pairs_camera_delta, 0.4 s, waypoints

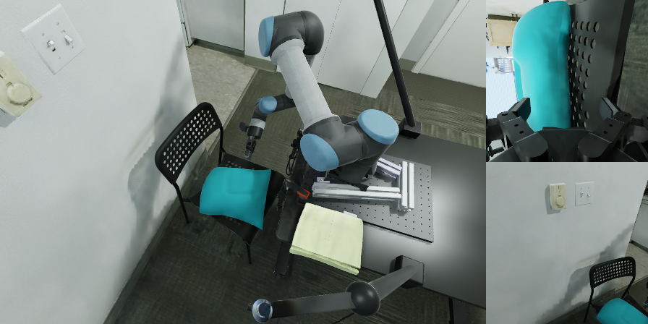R 24 -24 1297, -28 96 -9, 14 13 98, 85. Camera 849, 0 -53 -85

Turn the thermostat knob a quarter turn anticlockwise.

position x=-3 y=-73 z=-121 rotation rx=+11.4 ry=+2.4 rz=-1.4 grip=-1
